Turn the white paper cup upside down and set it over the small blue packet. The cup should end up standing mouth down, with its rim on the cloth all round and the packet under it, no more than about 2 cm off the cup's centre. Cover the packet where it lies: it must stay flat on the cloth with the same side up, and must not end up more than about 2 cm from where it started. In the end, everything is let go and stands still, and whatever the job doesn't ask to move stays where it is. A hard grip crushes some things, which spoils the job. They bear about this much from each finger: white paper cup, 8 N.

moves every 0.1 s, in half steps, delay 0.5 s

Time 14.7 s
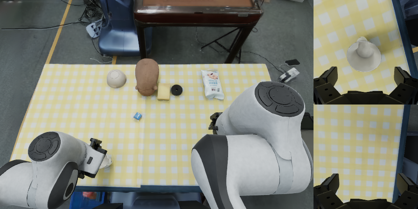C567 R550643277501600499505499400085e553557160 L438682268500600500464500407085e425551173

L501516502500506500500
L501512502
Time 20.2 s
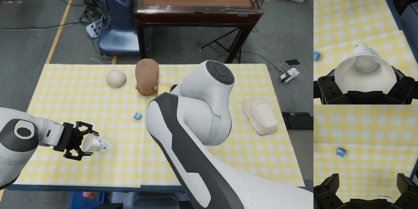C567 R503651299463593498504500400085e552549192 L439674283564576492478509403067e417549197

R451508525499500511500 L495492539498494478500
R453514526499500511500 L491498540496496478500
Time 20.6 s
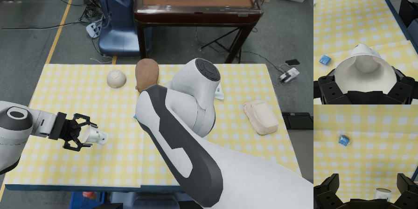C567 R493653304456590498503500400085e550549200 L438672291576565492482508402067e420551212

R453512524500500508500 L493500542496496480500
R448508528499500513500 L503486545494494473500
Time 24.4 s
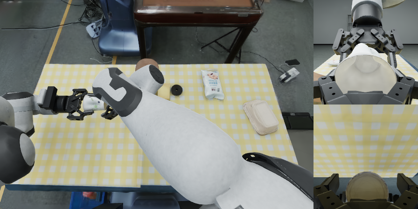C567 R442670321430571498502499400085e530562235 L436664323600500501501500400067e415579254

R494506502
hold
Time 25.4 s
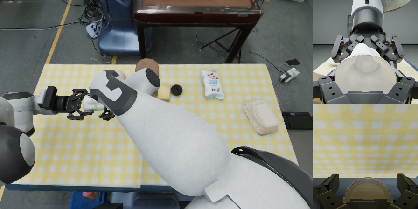C567 R440672322430571499501500400085e528564236 L436664323600500501501500400067e415579254

R500500500500500500495
L500500500500500500518
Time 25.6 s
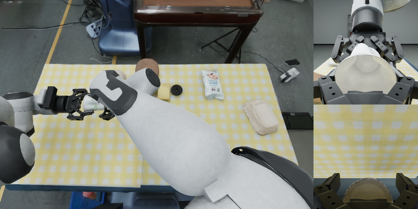C567 R440673322430571499501500400073e528564236 L436664323600500501501500400067e415579254

L498500501500500500518
L487500499500500500515
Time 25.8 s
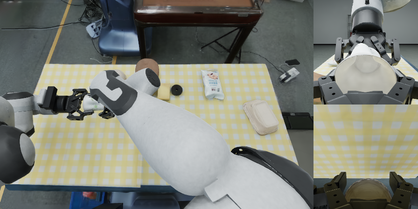C567 R440673322430571499501500400060e528564236 L436664323600500501501500400067e415579254

L477500498500500500506
L458500498
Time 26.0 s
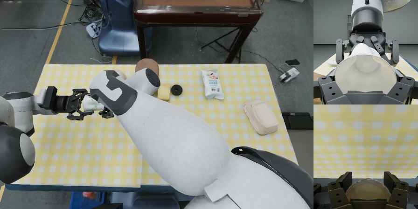C567 R440673322430571499501500400050e528564236 L436664323600500501501500400067e415579254

L445500497
R502502499502498493500 L439500497500500506500
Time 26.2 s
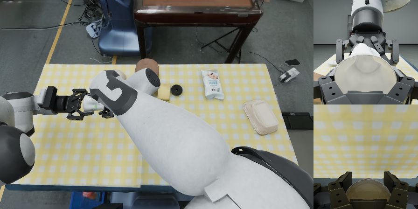C567 R440673322430571499501500400050e528564236 L436664323600500501501500400075e415579254

R506504498504496484500 L441500496500502515500
R510508497507494473500 L445498497500502527500
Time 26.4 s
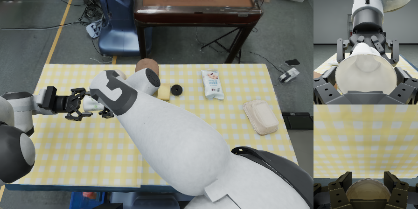C567 R440673322430571499501500400050e528564236 L435664323600500502502500400085e414579254

R511508495507494467500 L446498499499502534500
R515512496508494462500 L445494497498500536500
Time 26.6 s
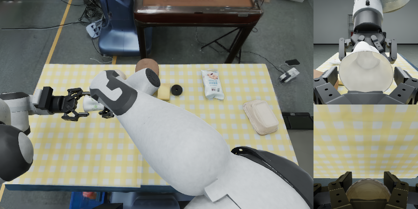C567 R440673322430571499501500400050e528564236 L430664323600500502502500400085e412580255

R517512495508492462500 L446494495498500536500
R516510497508494464500 L447492497500500535500
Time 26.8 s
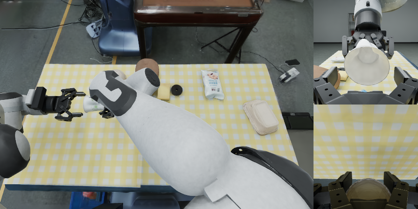C567 R440673322433574499502501400050e528564236 L422665323600505502502500400085e410581255

R516510497508494464500 L447488497500500535500
R516510497508494464500 L447486497498500536500
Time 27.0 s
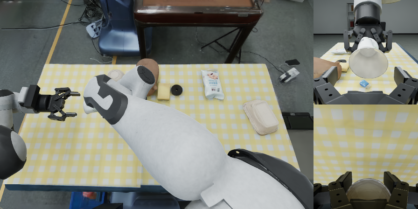C567 R441674321439579499505503400050e527564235 L417665323599514501501500400085e410579253

R516510497508494464500 L446484495498500536500
R515510500508494464500 L449480496500500535500
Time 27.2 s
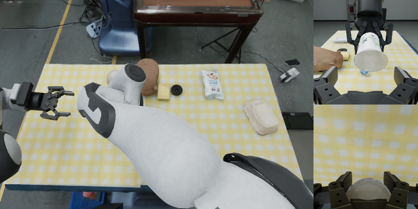C567 R442676321450587500508505400050e525563233 L411664323596527501502500400085e410576251

R515510500508494464500 L449480496500500535500
R515510500508492464500 L449478496498500536500
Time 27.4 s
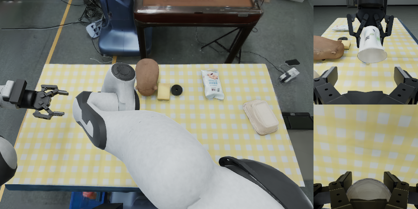C567 R444677320462592502512507401050e523563232 L405663323592539502502500400085e412573248

R515510500508492464500 L449478496498500536500
R515510500510494464500 L447478497500500535500
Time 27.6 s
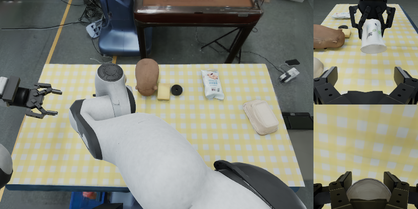C567 R446678320476597504517508402050e521564231 L398661323584554501502500400085e413569244

R511508501509494466500 L453482495499500532500
R507504502507498479500 L471490494497500520500
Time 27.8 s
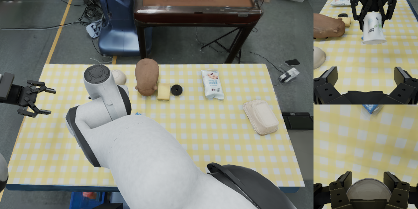C567 R448679319489599507520509402050e518565230 L392659323577564502502501400085e415566241

R509504504506498477500 L480494495498502523500
R518506503508494471500 L474494497499500532500
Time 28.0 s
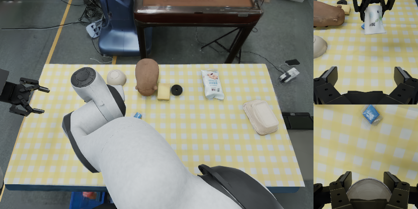C567 R449681319501600509525508404050e515566230 L387656323567574501502500400085e416564238

R512510497510492464500 L485492498500500537500
R508508498510492464500 L496498493500500535500
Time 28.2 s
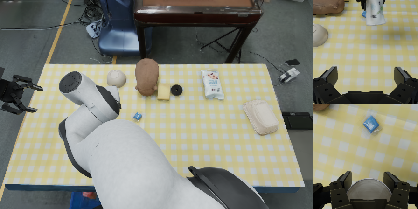C567 R451682318514598512529508405050e512568229 L381654323558581501502500400085e417562236

R515506502510494464500 L498508494500500535500
R512504505510494468500 L499504496499500534500
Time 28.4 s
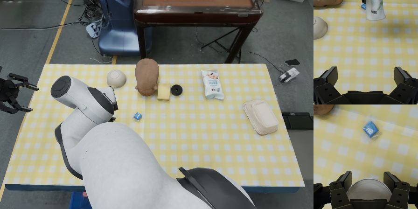C567 R452682319520597514530508405050e510569229 L379654322553585500501499400085e418561234

R505504503507496481500 L496500495500500521500
R506502500507496481500 L496500495500500521500
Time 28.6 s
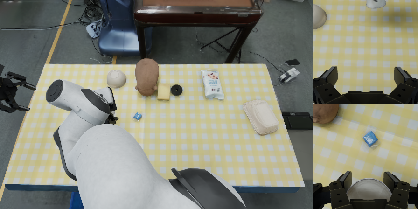C567 R453684318532593518534506406050e506571228 L377652323540591500501500400085e420559230

R513500502507494475500 L493502496501500527500
R506504500506496477500 L502498499500500523500
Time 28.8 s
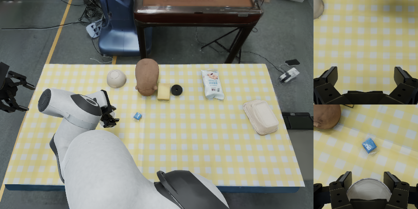C567 R454684318541589521537505407050e503573228 L377652323531595500501500400085e421557227

R500506500506496484500 L503500497501500516500
R507498504506496484500 L490500495501500516500
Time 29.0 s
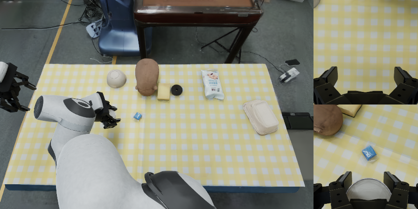C567 R455685317550583524539503408050e500576227 L377653323519598500501500400085e422555223

R505498503505498488500 L498500499501500510500
R496500499 L503500497
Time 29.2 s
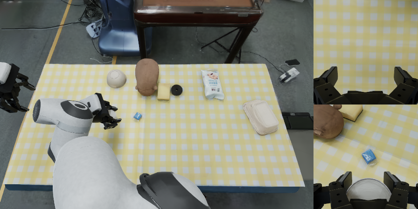C567 R457685318554580526541502409050e498578227 L376653322513599500501499400085e422554221

R499496502 L496500499
R503496503
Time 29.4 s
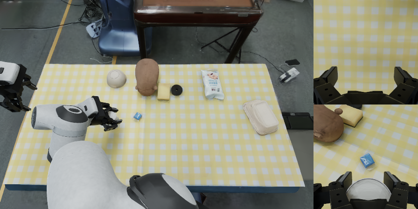C567 R457686317560574529543500410050e495580226 L376653322505600499502499400085e422553219

hold
hold
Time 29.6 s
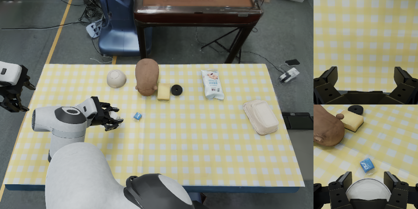C567 R458686317563571530544499410050e494581226 L376653322501600500502500400085e422553218

hold
hold
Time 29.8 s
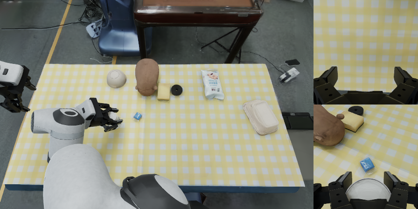C567 R458686317564570531544500410050e493582226 L376653322500600500502500400085e422553217

R512500507
R529500513
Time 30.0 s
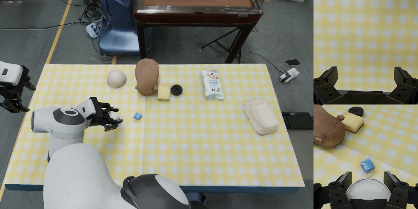C567 R458686317564570531544500410050e493582226 L376653322500600500502500400085e422553217

R551502525
R563502532
R542502523
R539502520
R546500522
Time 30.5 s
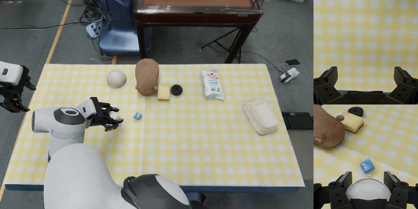C567 R460686318564570531543500410050e494581226 L376653322500600500502500400085e422553217

R545502520
R545510525
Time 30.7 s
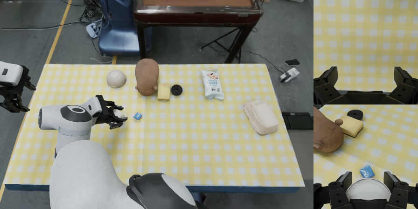C567 R465686321564570531543500410050e496580227 L376653322500600500502500400085e422553217

R544518523
R537518519
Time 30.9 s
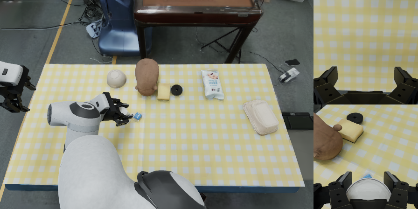C567 R470687323564571531543500410050e498578228 L376653322500600500502500400085e422553217

R523526516
R509534508
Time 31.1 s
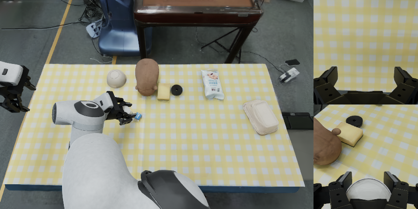C567 R475687325564570531543500410050e499578228 L376653322500600500502500400085e422553217

R507530504
R506522507
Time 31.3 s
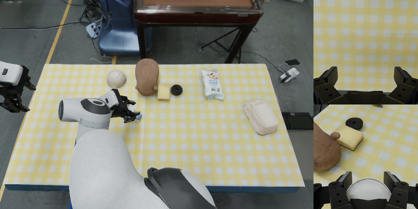C567 R479688327564570531543500410050e501577230 L376653322500600500502500400085e422553217

R502514506
R501524502
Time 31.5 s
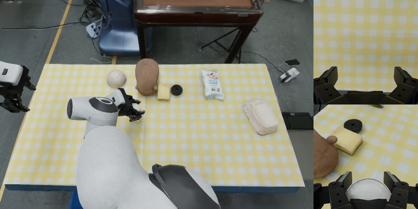C567 R483690329564571531543500410050e501577231 L376653322500600500502500400085e422553217

R501530502
R499520504
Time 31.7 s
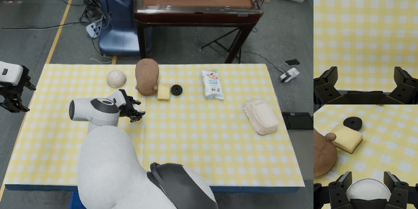C567 R484694329564570531543500410050e501578232 L376653322500600500502500400085e422553217

R497512505
R499512504
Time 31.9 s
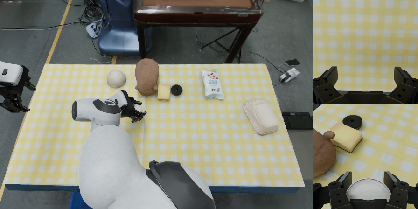C567 R484695330564571531544500410050e500579232 L376653322500600500502500400085e422553217

R499518502
R499514504
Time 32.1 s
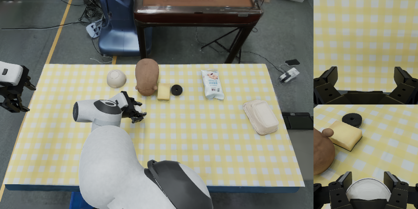C567 R485698329564570531544500410050e499580233 L376653322500600500502500400085e422553217

R499510504
R499512504
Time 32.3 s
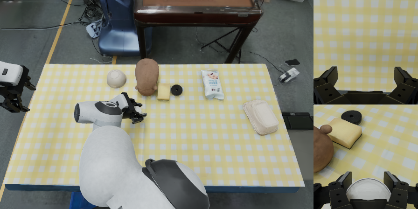C567 R484700330564570531544500410050e499581233 L376653322500600500502500400085e422553217

R499510502
R499508502
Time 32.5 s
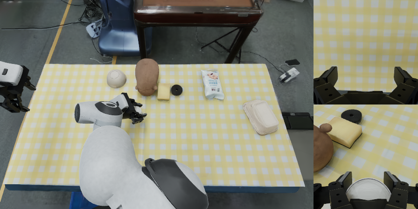C567 R484701330564570531544500410050e498582234 L376653322500600500502500400085e422553217

hold
hold
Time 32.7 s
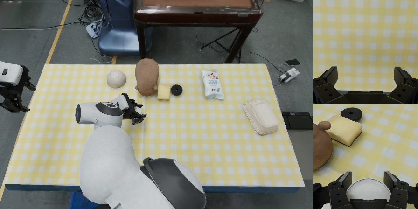C567 R484702330564570531544500410050e498583234 L376653322500600500502500400085e422553217

hold
hold
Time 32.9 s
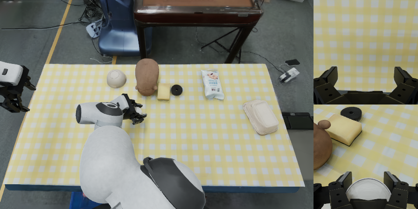C567 R484703330564570531544500410050e498583234 L376653322500600500502500400085e422553217

hold
hold
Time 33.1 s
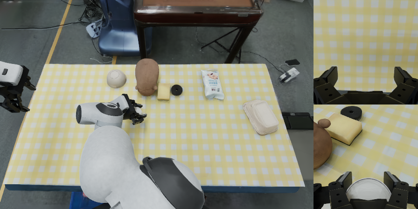C567 R484703330564570531544500410050e497583234 L376653322500600500502500400085e422553217

hold
R501502502500500500526
R501502502500500500526
R501502502500500500523
R500498500501500502515
